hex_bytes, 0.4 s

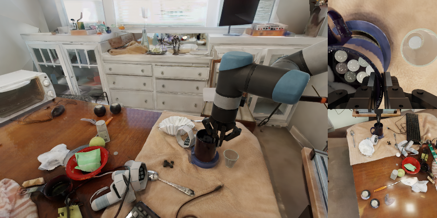R 185 393 423, -1 100 1, 83 1 -56, 7. Camera 511, -1 52 86, 100 1 0

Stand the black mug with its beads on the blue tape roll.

7FD806814800800800FF5
